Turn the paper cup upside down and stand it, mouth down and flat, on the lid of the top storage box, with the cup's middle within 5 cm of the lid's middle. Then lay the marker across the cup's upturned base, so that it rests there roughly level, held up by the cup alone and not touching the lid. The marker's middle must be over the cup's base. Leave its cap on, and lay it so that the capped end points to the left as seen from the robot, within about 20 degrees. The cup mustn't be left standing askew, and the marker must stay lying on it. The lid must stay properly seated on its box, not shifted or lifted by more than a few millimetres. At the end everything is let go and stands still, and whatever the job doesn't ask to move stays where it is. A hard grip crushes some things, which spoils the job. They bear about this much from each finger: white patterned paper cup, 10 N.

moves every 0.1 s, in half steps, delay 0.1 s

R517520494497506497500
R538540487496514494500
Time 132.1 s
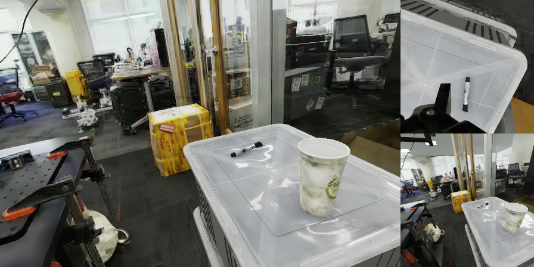C522 R457468388512599497443509581089e352384321

R558560480494520489500
R571574474493524486500
R573578473491526486500
R574578476491526486500
R574576478491524484500
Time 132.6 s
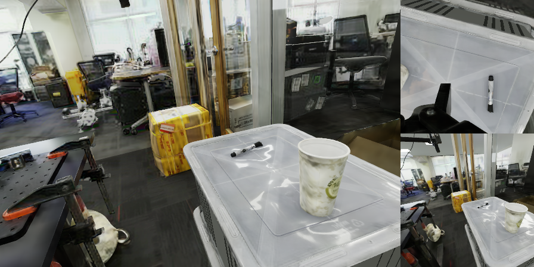C522 R466478385516598492453515587089e358382327

R574574478490524483500
R559558483493520486500
R558558484493520484500
R562560484494520483500
R570564481494522478500
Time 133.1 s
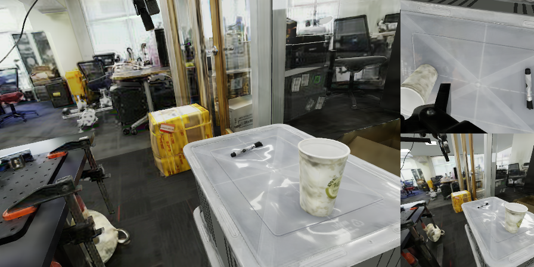C522 R477491381523596484467523592089e369379334

R556556484494518483500
R557560486496518483500
R562562486496518479500
R571564485494520476500
R559552493499516482500
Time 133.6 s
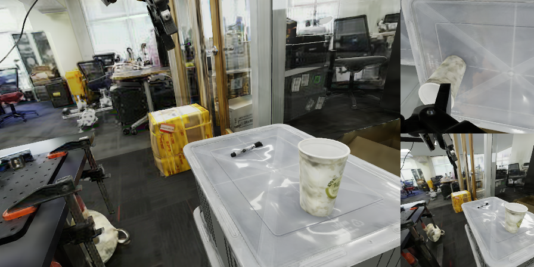C522 R485501376531592476480531593089e379379339

R562556497501518481500
R571556496501518477500
R577564492499520471500
R578572493501522470500
R579578491502522468500
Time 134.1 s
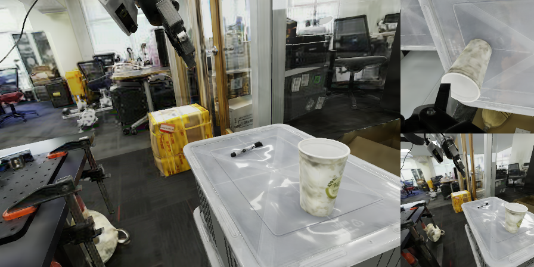C522 R496512372543585468497537593089e397381341

R578572488501522470500
R581570487500522468500
R581570485499524465500
R573560490500520468500
R572564492501520466500
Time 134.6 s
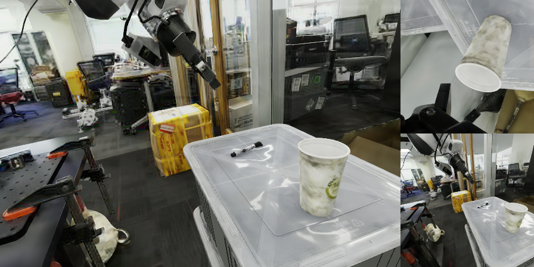C522 R508525368554575461517536592089e416388342

R575564489500522461500
R568554491501518466500
R568560491501518464500
R573564490500520461500
R562552490501516466500
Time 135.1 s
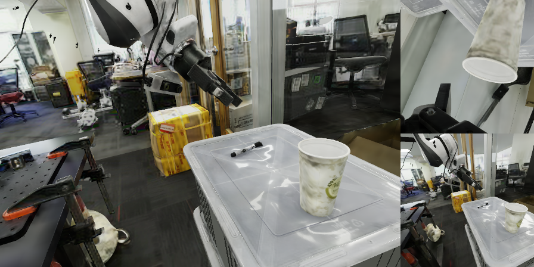C522 R517535365562564455533531589089e430397345

R566558492501518464500
R569562489503520460500
R559548491503516467500
R559554491503514467500
R558550491503514467500
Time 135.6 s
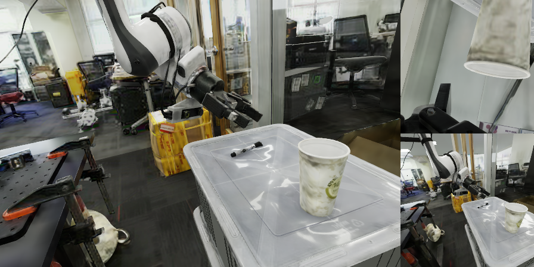C522 R527545362569550447550521584089e442410351

R558546491503514467500
R545534496501510475500
R542530497500508478500
R538522498502508479500
R536518497501506481500e525550503
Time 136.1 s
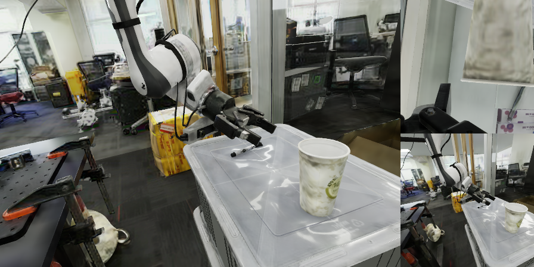C522 R534554359571539441560510579089e449423355

R531516497500506483500e522546498
R527516498500504485500
R522516498501504487500
R520514497502504490500
R521514496502506490500
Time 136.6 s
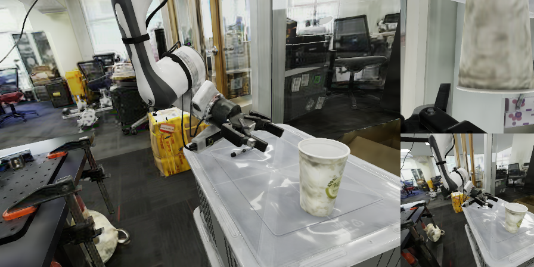C522 R538556359572533439563504577089e452429356

R520512497502504490500e519534484
R518508499501504492500e516528483
R513506499500502494500
R510504497
R509500499
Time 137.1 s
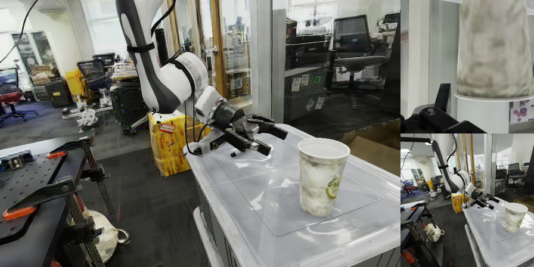C522 R540558358572530438565501576089e453433356

R507498499
R506498500
R505500498
R503502497
hold
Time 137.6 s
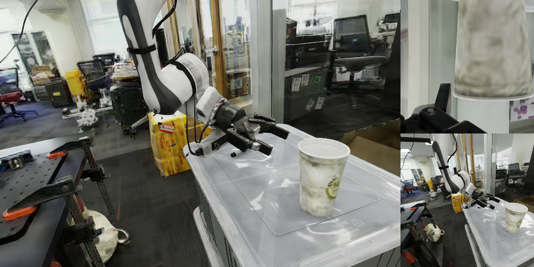C522 R540558358572529438565501576089e454434355

hold
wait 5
R511512489
R522528478
R538546464
R547560452
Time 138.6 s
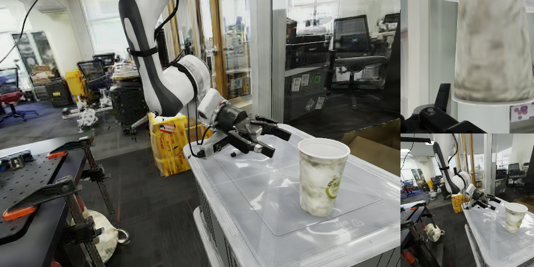C522 R542559357573528437565500576089e455436354

R541554462e522552466
R542550465e522550461
R540542471
R539536473
R533528483
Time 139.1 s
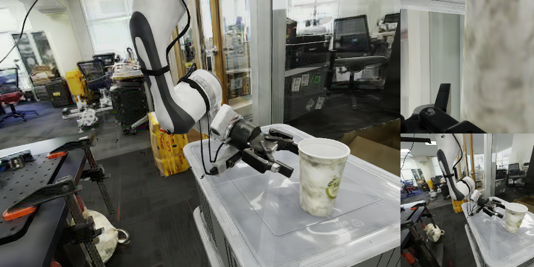C522 R549567349573527437566499575089e458444349

R529524488501498507500
R527522491501498507500e509522471
R525518493501496507500e508520469
R523518490501498509500
R520518487499498508500
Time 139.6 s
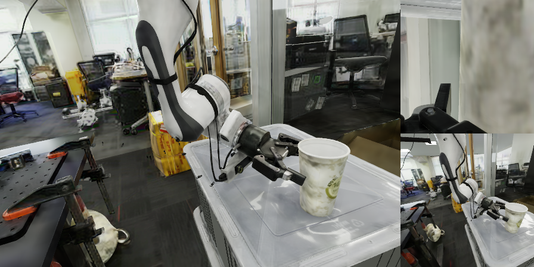C522 R553569345573527437566498575089e460448345

R519516490499498508500
R517516494500496506500
R513516499500496506500e506518474
R510514502500496506500e503514475
R506512500499498508500
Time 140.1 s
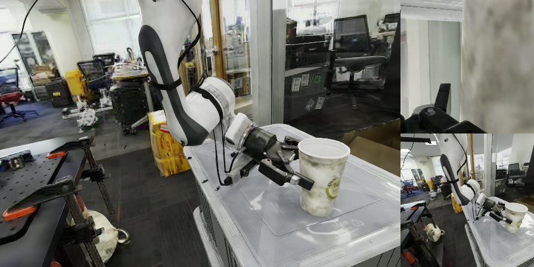C522 R556570343573527437566498575089e460450342

R504508500497500507500
R503504503498498506500
R502504505496498505500
R500504504
hold
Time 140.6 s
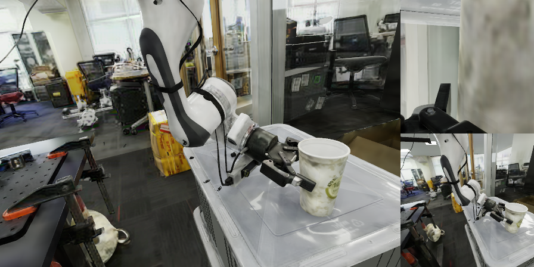C522 R557571343572529437566499576089e461452340

hold
hold
hold
hold
R500498500502500501494
R500500500502500501494
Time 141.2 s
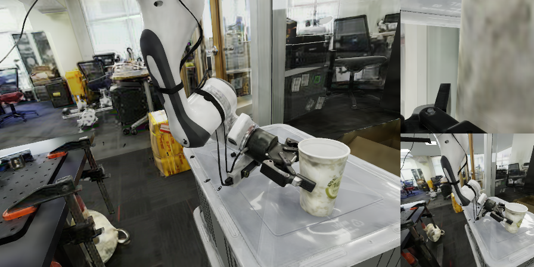C522 R557572343572529437565501576088e461452340

R500500500502500501495
hold
hold
hold
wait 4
R500448500
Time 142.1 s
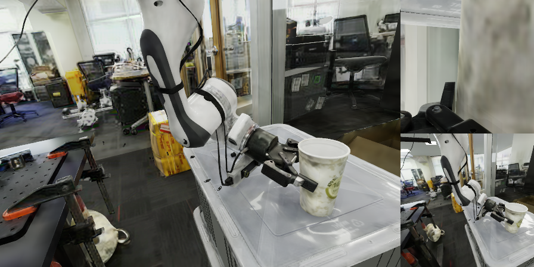C522 R557572343572529437565500576083e461451340

R500398500
R503386520487494510500
R501392541474490522500
R500430565469488529500
R498468575470488527500
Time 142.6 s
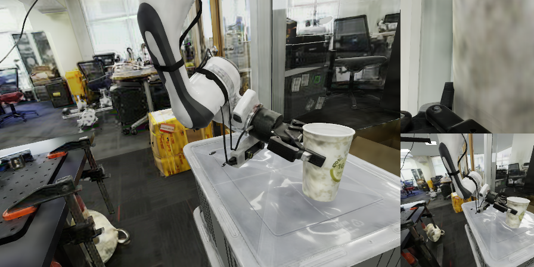C522 R561559347573529438563507577083e460444340

R498494575474490522500
R504506564478494517500
R506508543482498512500
R509512532483498510500
R510514523483500510500
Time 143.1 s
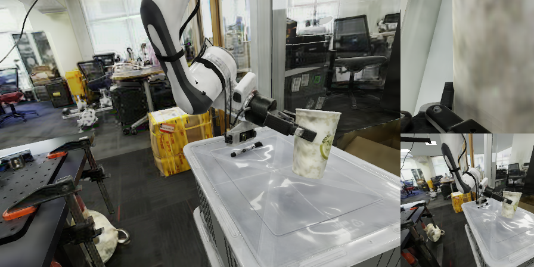C522 R561555360574531440555524580083e459442345

R507514520483500510500
R507512520486500509500
R504510521486500507500
R504510521486500507500
R503510520486500507500
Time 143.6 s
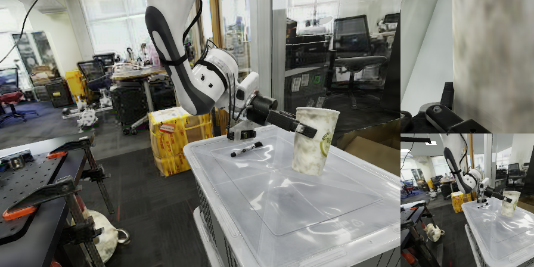C522 R563556364574531440551533579083e459445348

R503510519486502507500
R501508513457490532500
R500508506428478557500
R499506502406468574500
R500504500396462583500
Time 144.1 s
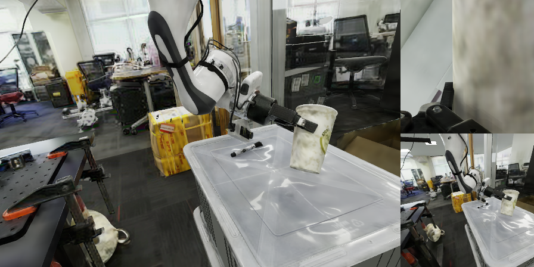C522 R563557367573531439535560572083e458447351

R499502502392458588500
R499500502391458590500e486494546
R499496502391458590500e484492545
R501490503391456590500
R500486504391456590500
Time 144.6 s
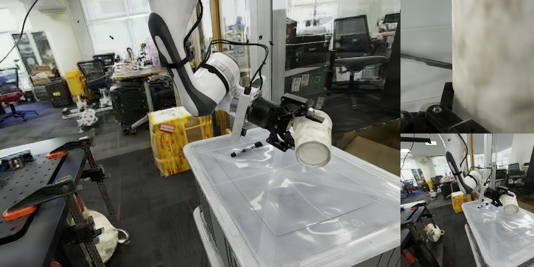C522 R563560366572531438479595523083e457448355

R499486502391456590500
R500488500391456590500
R498488499391456590500
R498488499391458590500
R497488501392458588500e484490539
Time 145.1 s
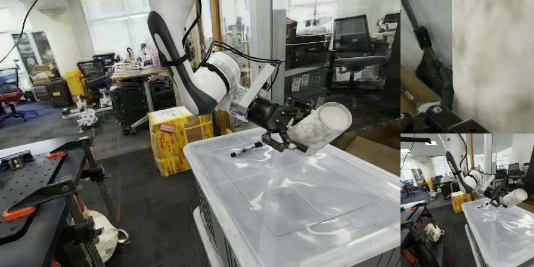C522 R564559367572531438432549445083e456447359

R499488502424470560500e484492535
R499486504454482533500
R499486504480492513500
R497488501490498504500
R498488499
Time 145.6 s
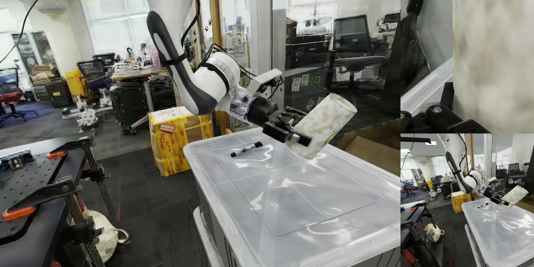C522 R564559367573530439435501424083e455447363

R498490499
R497490501
R499492504
R497496501
hold
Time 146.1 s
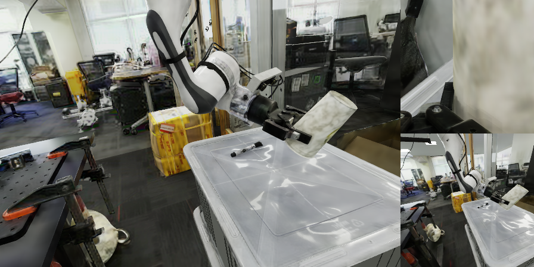C522 R564558367573529438435500424083e454446364

R497502497
R497502497
R497502497
R498502499
R498502499
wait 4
R492524503
R487546510
R480572518
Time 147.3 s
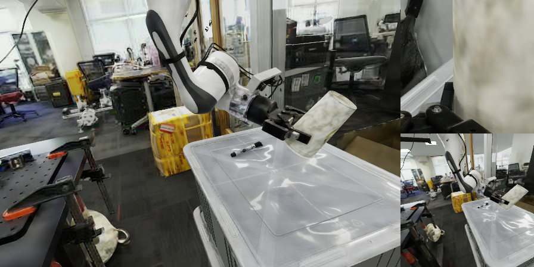C522 R563558367573529438435499424083e454447364

R475590525
R483582526
R483574532
R483562536500502494500
R490542530499504493500
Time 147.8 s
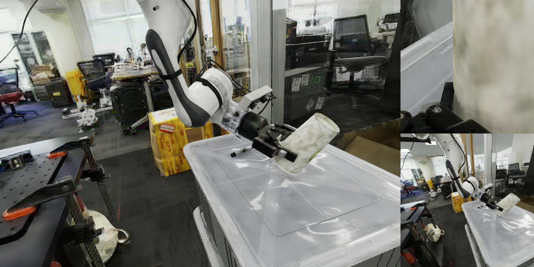C522 R557572370572532439436498423083e454453367

R486530529499504493500
R484522528499504491500
R483518526499504491500
R488516519499504493500
R489516517499504493500
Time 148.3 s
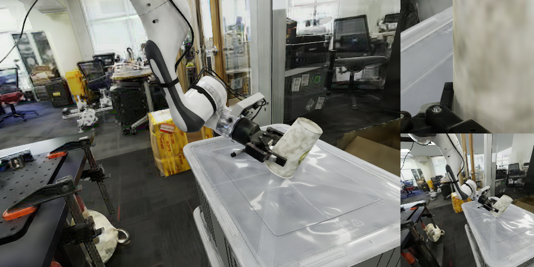C522 R553576375573532439436498423083e453458369

R490516515499504493500
R490516513499504493500
R490514513499506493500
R493512512499506493500
R493512512497504492500
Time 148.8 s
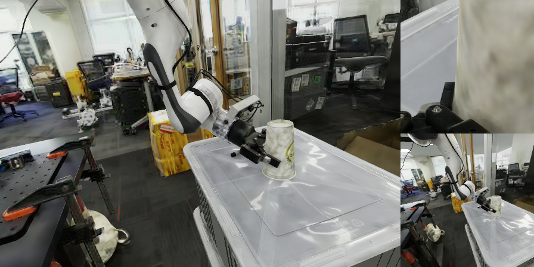C522 R550579378573532439436498423083e452459371

R493512512497504492500
R496510509497504492500
R500508506499504493500
R503506503499504493500
R504504501499506493500
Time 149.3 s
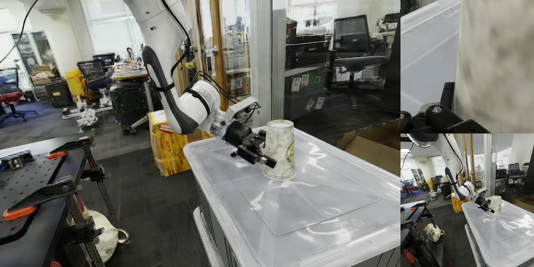C522 R548580379573532439437498423083e452460372

R504504501499506493500
R504504501499506493500
R504506501499504493500
R504506501
R502504501
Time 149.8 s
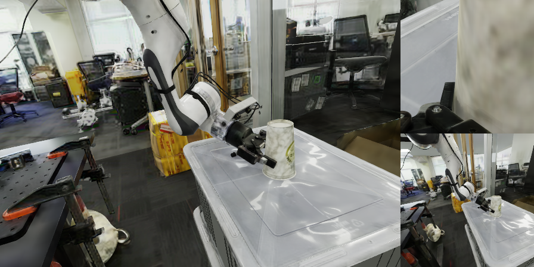C522 R549580379572530438435499424083e451462372

hold
hold
hold
hold
hold
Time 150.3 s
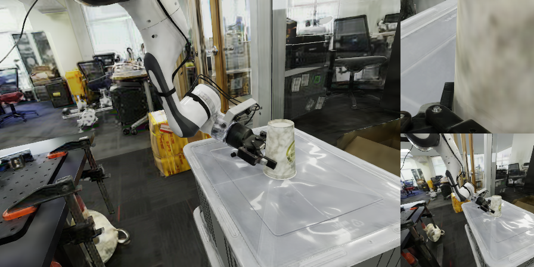C522 R549580379572529437434500425083e451464372

hold
R500498500499498502506
R500498500499498502506
R500498500499498502505
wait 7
R490488509501498503500
R480476518503498503500
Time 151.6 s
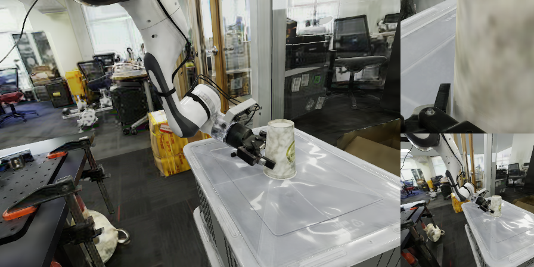C522 R549580379572529437435500424089e451463372

R466460532509500510500
R453446542514502514500
R447442541522510522500
R447442537526516527500
R455456525527526528500
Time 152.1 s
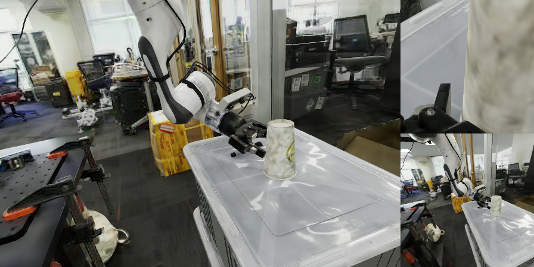C522 R543574387570537439434501425089e451454372

R465468516526534527500
R474486511525540525500
R480500513525544523500
R487506516525548519500
R491508518524552516500
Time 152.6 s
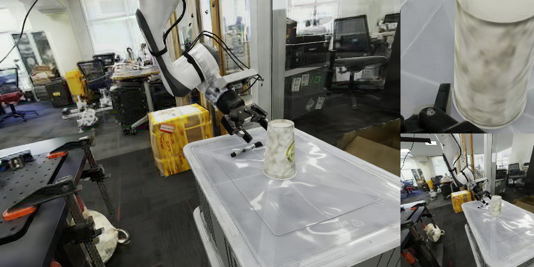C522 R537567391550557435420501440089e452445368

R493510519524554516500
R492518520524554516500
R492522520525554514500
R491524518525554514500
R489524517525556512500
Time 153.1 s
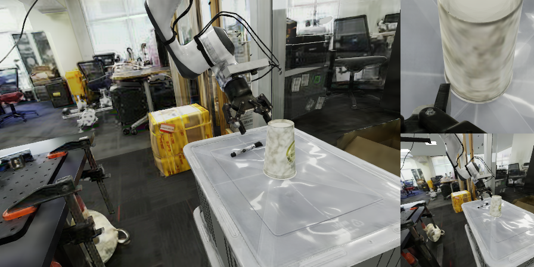C522 R535565396526571434406503466089e453448367

R489522517528556511500
R488522519529558509500
R486520518527560507500
R486520518528560505500
R484518519527560502500
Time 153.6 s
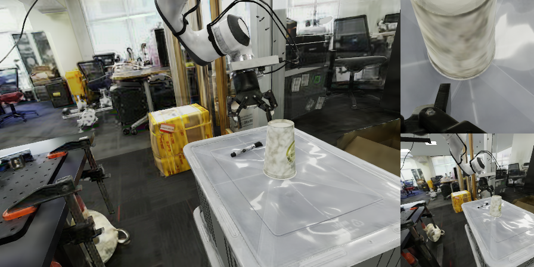C522 R534565400505582444400502494089e455452364

R484518519528560500500e509520484
R484516519528558500500
R487514523527558496500
R489510522526556493500
R487504521527556491500
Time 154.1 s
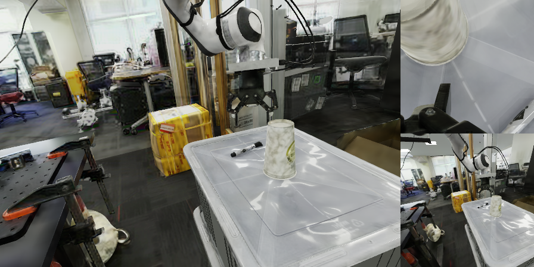C522 R532566404491590458403501524089e456453361

R484502519527556491500
R479498515525554491489
R475496514523554490489
R473496513522554489478
R473494513520554487487
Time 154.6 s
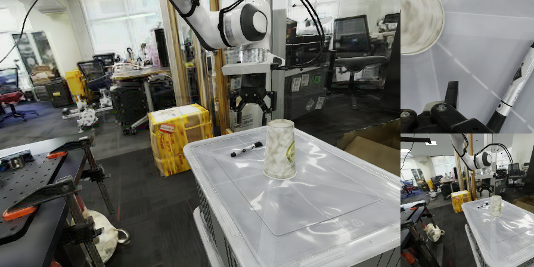C522 R532566411489597480417502555078e458448353

R474496505514540493488
R475496503512538492500
R476494506512538492500
R481494505512536492500
R481494503510536491500
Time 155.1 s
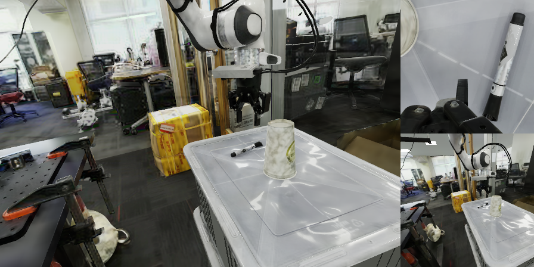C522 R530565414494600493432501573065e458442346

R485494500511538489500
R488496497508534490500
R490496492505526493500e491468496
R494498487501518496500e493474501
R497498486499512497500
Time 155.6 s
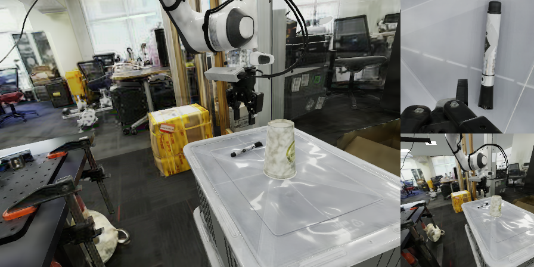C522 R528565417499600501445499583065e458437344

R498498488498510499500
R499498491498508499500
R500500494498508499500
R500500494498506499500
hold
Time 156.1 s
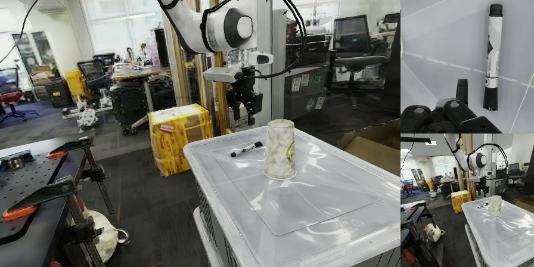C522 R527564416500600501448499585065e457435344

hold
hold
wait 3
R504524506
R508546507
R512574513500500500491
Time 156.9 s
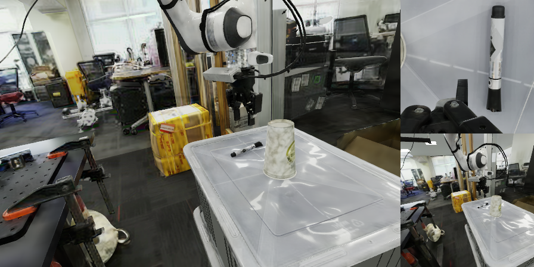C522 R527565415500600499449501586065e457436345

R516596519502500501491
R520588521502500501493
R524586520502500501496
R527578519
R528570516
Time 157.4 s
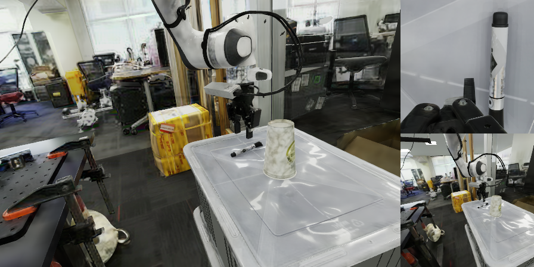C522 R527576416499600499449500586054e458443348

R526562515
R523556512
R522550509
R521546506
R519542506
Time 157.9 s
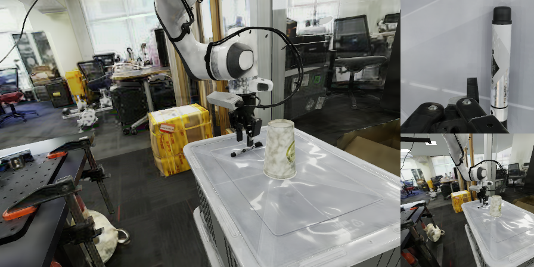C522 R528584417499600499451500587051e459450350

R519540506
R517540505501494498500
R517540505501494498500
R516534504501494498500
R516530504501494498500
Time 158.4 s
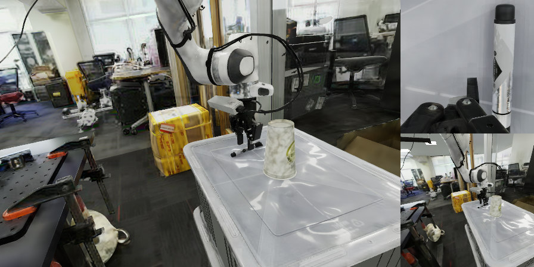C522 R528587417499600499451500587051e459453351

R516526502501494498500
R516522502501494498500
R514522501501494498500
R514522501
R512520503
